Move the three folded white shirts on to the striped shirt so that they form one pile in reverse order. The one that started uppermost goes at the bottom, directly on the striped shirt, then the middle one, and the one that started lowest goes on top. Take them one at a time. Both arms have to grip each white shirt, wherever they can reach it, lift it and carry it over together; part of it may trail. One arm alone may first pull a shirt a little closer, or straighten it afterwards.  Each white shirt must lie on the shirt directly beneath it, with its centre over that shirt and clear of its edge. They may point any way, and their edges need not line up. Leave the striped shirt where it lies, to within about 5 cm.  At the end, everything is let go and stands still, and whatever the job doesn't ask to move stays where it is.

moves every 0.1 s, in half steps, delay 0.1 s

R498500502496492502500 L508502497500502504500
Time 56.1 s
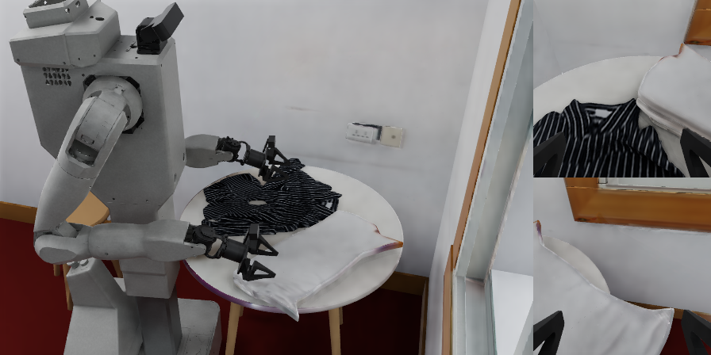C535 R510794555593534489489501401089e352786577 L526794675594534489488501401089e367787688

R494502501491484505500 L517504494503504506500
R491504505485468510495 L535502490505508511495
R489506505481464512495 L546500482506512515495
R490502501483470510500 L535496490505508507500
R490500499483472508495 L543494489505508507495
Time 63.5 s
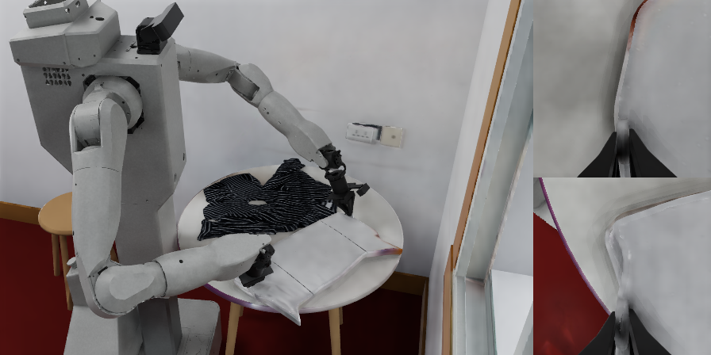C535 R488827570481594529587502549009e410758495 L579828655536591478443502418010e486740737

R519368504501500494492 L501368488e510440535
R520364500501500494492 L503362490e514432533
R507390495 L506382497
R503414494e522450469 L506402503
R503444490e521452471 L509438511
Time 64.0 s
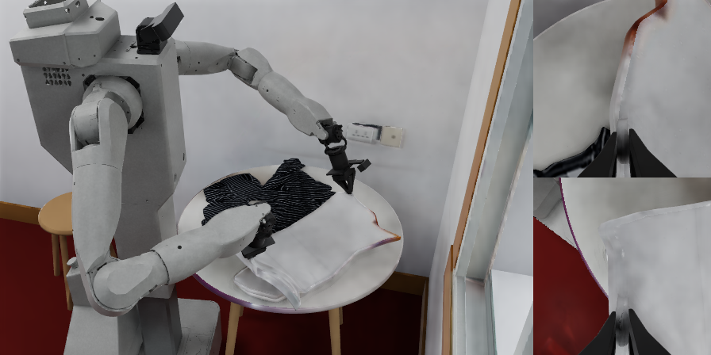C535 R490801573483593532587499549009e413752490 L577800650534590473442498419010e487729744

R506454485 L508462515e512452513
R506472487 L505482511e511460509
R501486490 L509480511e509470505
R501494488 L517476510
R501494488 L513486508
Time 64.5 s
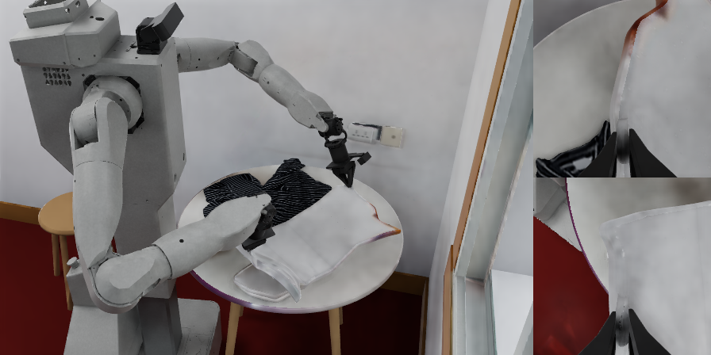C535 R490795573482593532587499550009e416747487 L576795651533591474442498418010e489723746

R501494488 L507494507
R501494488 L505496507
R501494490 L505496507
R501496494 L505496507
R501498496 L503496506
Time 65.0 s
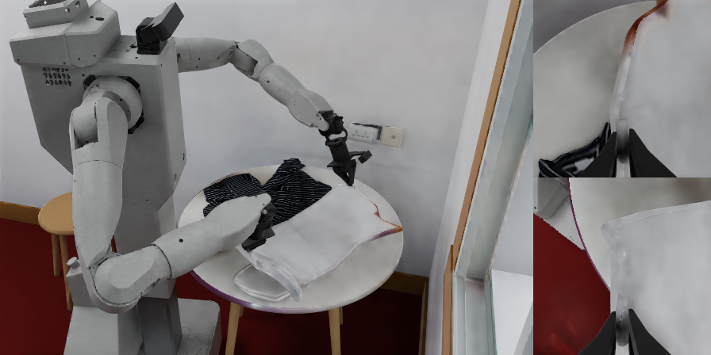C535 R490794572482593531587500550009e416746487 L577794651534590474442499418010e489722746

L503498506
hold
hold
hold
hold
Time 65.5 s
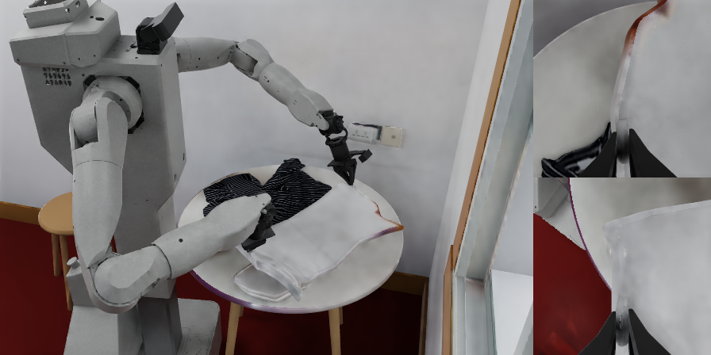C535 R490794572482593531587500550009e416746487 L577794652535590475442499418010e488722747

R498498514 L498498514
R494498531 L494496529
R485494572 L486494570
R479490603e546526529 L480492601e456458566
R474484632504502498492e562532543 L476490634502500500491e437452580
R477478642 L480484648
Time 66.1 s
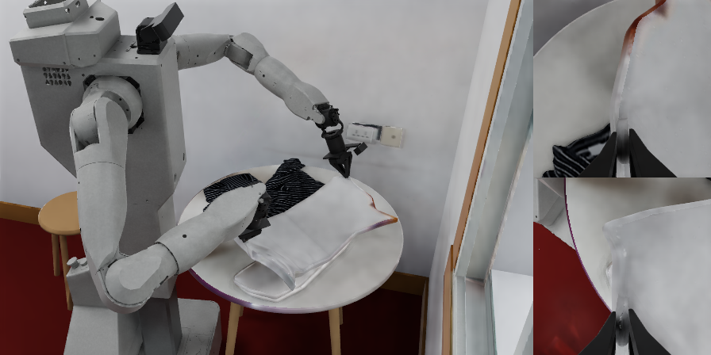C535 R486793585481594530587502549009e421751492 L573792664533590473441498419010e482718755

R477478644 L482478647
R474482646 L476484646
R468486651502500500492e592532579 L472496647502500502491
R467488653e597524585 L472500645
R477488654e599522597 L476500646
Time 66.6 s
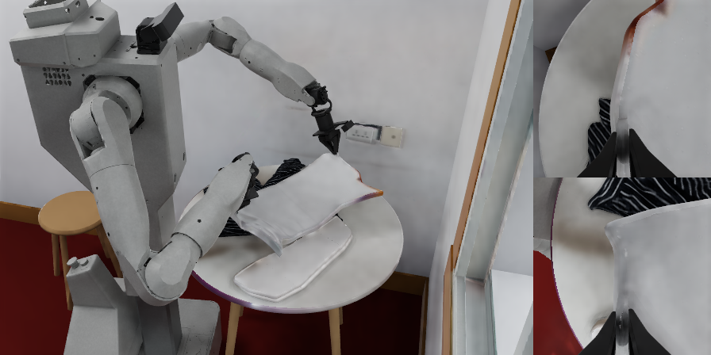C535 R478791617482594530588502548009e437761508 L567789697533590473440498420010e464709771

R475490660501502496492e593530615 L478500646e419488542
R468500667e584534627 L474508648e422492538
R463506672e575534638 L466522651502500500491e426492533
R460528668e556540640 L462554648
R460548664e528552644 L465572639
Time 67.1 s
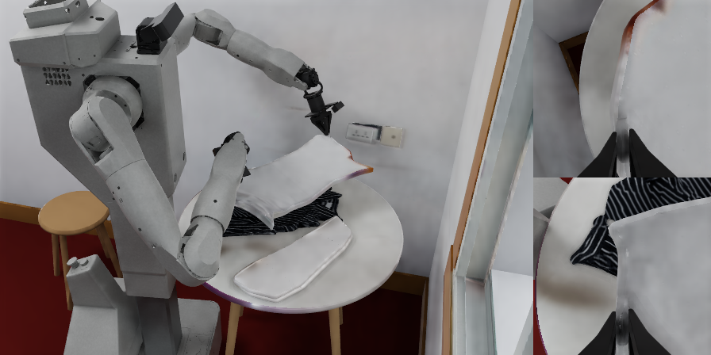C535 R472791647483594530588501547009e453767529 L563788728535589472438499421010e449706780

R467582627e487558610 L481592591
R473608590e455564580 L490606554
R471618544 L496618521
R472612505501502508492 L500620496
R482590498 L502598488e527554476
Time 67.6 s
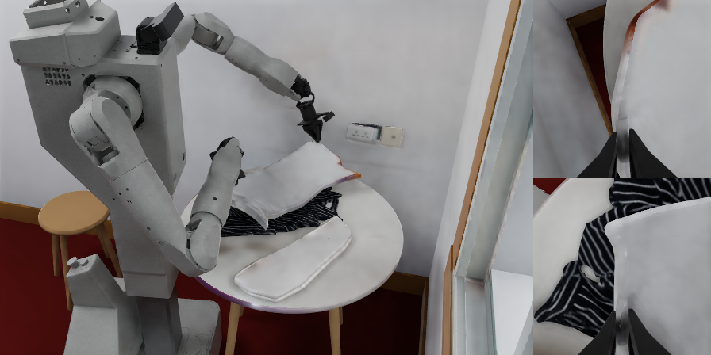C535 R469812667485594530588499547009e449778547 L558811747534591475440501420010e446709780

R486572500 L502576488e520550479
R486556504e449530512 L499568492e514544482
R487550506e448530517 L490584497
R479542509 L485574494
R479534509 L487552490
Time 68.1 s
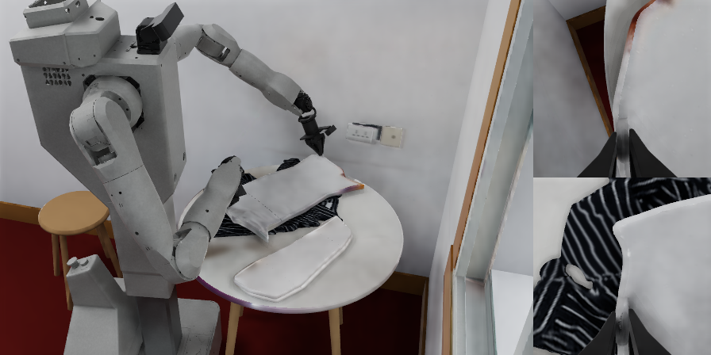C535 R469827665485594530589499546009e439783548 L561826747536590475440502420010e451718776

R487516510502498502537 L497524488498502500536
R493502509502498500537e489508507 L499510492498502500536
R491498509502498502530e489506507 L497506492498502500529
R487496512504498503509 L499506490496502499509
R481496512504496503500 L499506490
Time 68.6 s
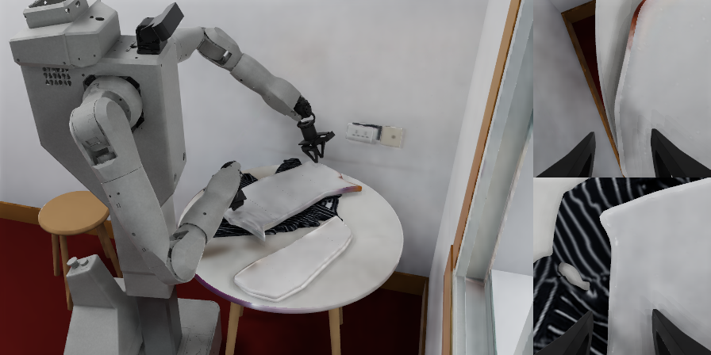C535 R470831664487595530590499544044e436785548 L560830747534591476440501420044e453720775

R481498512 L497506490
R491498509 L495506495
R493498507 L497504494
R495498505 L500502496
hold
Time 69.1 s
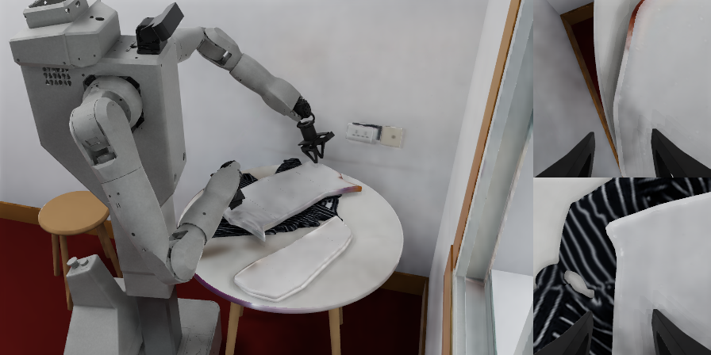C535 R468830666485594531589500545045e435785549 L560831747535590475439501420044e452720775

hold
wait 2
R500486500 L500484498
R500472500 L500470498
R501436494 L501432496
R509406489e527486493 L506396499
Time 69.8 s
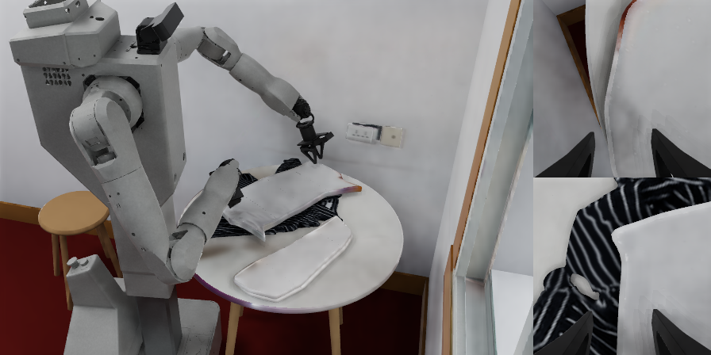C535 R466827666484594531589500546045e436785548 L558829745533591474439499421044e452719775

R523412445500492498500e525476457 L520396453504506498500
R535438405500488496500 L527420410504512498500
R536472369498486498500 L524460366502518502500
R539490360496488499500 L521480340500520504500
R533496363496488499500 L521490346502520502500e554542461
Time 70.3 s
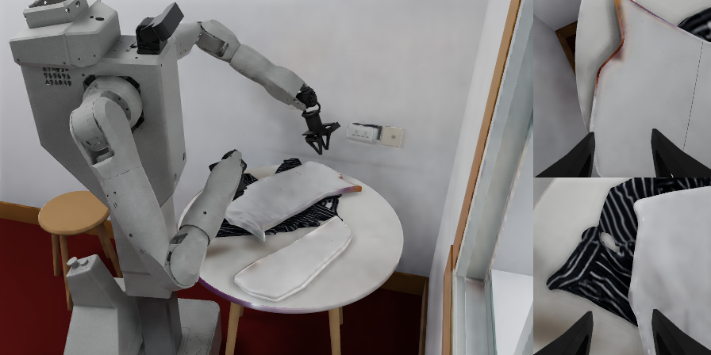C535 R470812649481593531584499554045e439778535 L562812728531591473433501425044e453715776

R532500365496486499500e496434386 L524492354502520502500e555544457
R528500366498486500500e494426388 L523496356502518502500
R543496360498486496500 L511514358505518505500
R540500354498486496500 L516506353502518502500
R537502356498486498500 L524498352502518502500
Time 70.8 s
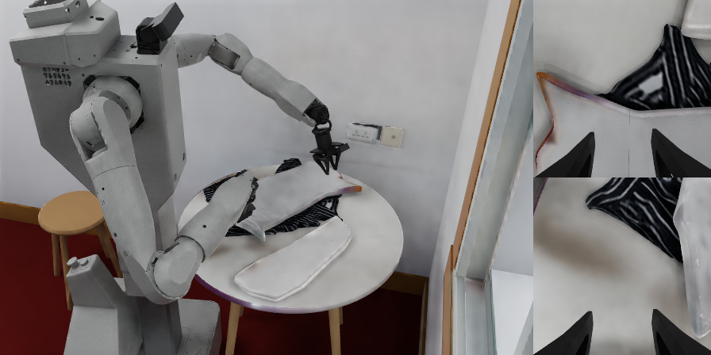C535 R476812619477593527576500565045e435765511 L566812693524593471422500437044e467724764

R533508361496486500500 L528494353502518500500
R534510365496488499500e475430427 L531498357502518500500
R535518373496490499500e476436438 L524510364502516502500
R535520379498490498500 L519522373504514501500
R526532402498494498500 L514528400502512500500
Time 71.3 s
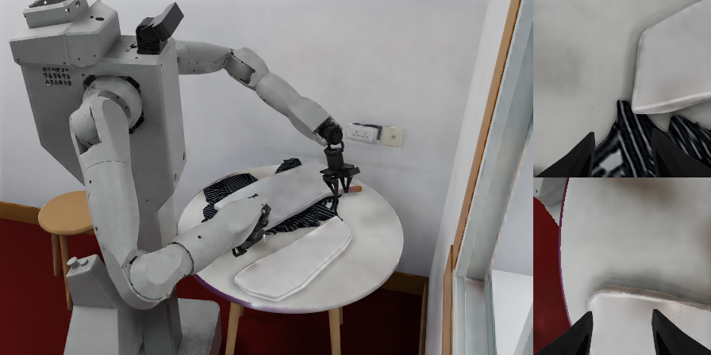C535 R484814589474594524567499575045e428751494 L571814660519593469414500448044e483731747

R517538427498496498500 L513530422502508500500
R510528454 L510522454
R505520473 L511516476502502500500e523490473
R502508488 L505506491e517484490
R501502496 L510496501
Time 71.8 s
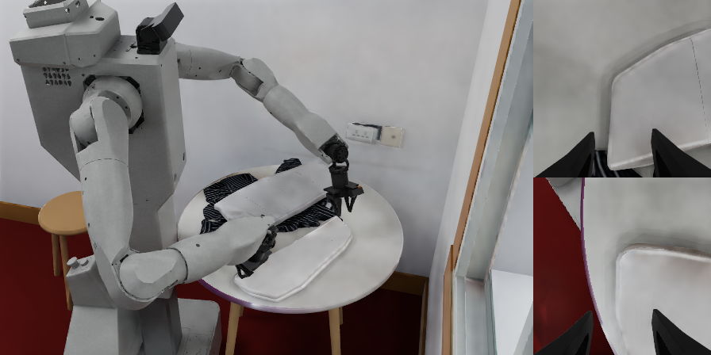C535 R487820575474594523565499576045e425747489 L571821645515594469412499453044e491735735

L516484500
L512488502
L507494505
L507496505
L504496501
